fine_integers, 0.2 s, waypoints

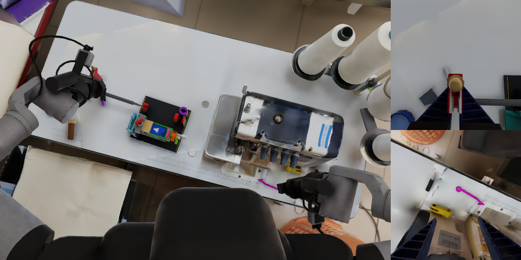R 172 -303 98, 4 7 -100, -20 98 6, 73. L 503 313 108, 51 -18 -84, -32 -95 1, 12. Camera 145 -1 1159, 18 0 -98, 0 -100 0
17225,-30299,9761,-3149,30821,989,7299,50327,31347,10817,28850,-4669,8368,1175

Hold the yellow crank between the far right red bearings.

18025,-31899,7161,-705,30284,744,7407,50270,31292,10744,28846,-4684,8397,0
